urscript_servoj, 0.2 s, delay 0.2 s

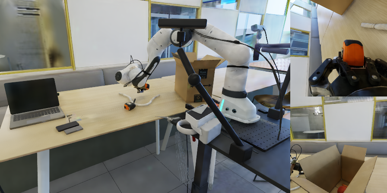R joints 32 61 5 -76 -69 100 30, 669 195 83, 37 -83 -42, -45 24 -86, 47. Camera -585 926 496, 81 -48 -33, -51 -86 0
servoj([0.5522, 1.0723, 0.0811, -1.3187, -1.2033, 1.7422, 0.5214])
rq_move(113)

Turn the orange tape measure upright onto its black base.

servoj([0.5117, 1.0917, 0.1401, -1.2881, -1.2276, 1.7033, -0.5423])
rq_move(235)
